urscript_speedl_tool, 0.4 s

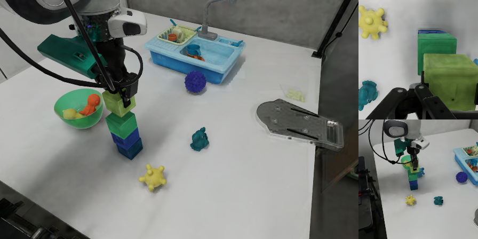R -147 353 404, 0 100 0, -83 0 56, 49. Camera 556, 1 72 69, 100 -1 0

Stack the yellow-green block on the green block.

speedl(in_tool([0.001, 0.000, 0.003, 0.00, 0.00, 0.00]), a=5)
rq_move(228)
